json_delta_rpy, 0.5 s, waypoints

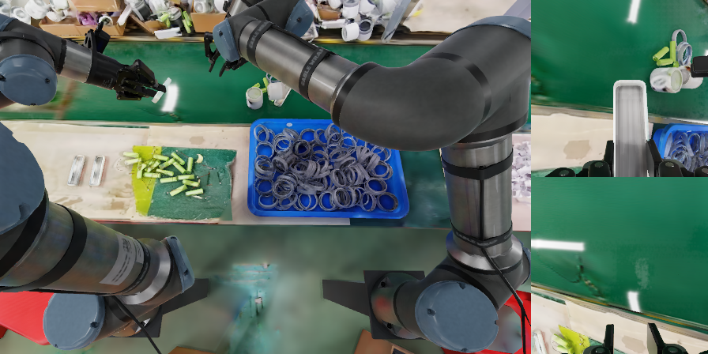R 648 154 155, -19 52 -83, -8 -85 -52, 30. L 542 302 183, 20 -64 -74, 17 -72 67, 28. Camera 69 3 747, 36 0 -93, 1 -100 0

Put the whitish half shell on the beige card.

{"right": {"position": {"x": 76.8, "y": -177.7, "z": -44.0}, "rotation": {"roll": -25.8, "pitch": -10.5, "yaw": 28.2}, "grip": 0.23}, "left": {"position": {"x": -78.1, "y": 162.9, "z": -40.1}, "rotation": {"roll": 19.1, "pitch": -6.4, "yaw": 1.5}, "grip": 0.00}}
